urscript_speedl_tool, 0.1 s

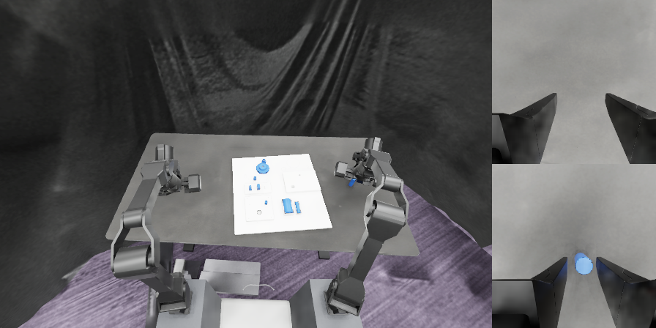R 452 795 538, 13 94 31, 93 -1 -37, 29. L -272 725 450, -4 94 33, 99 0 12, 50. Camera 844, -2 78 62, 100 2 0

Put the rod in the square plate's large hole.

speedl(in_tool([-0.006, 0.002, 0.009, 0.05, -0.02, 0.00]), a=5) # right
rq_move(232) # right
speedl(in_tool([0.000, 0.000, 0.000, 0.00, 0.00, 0.00]), a=5) # left
rq_move(106) # left
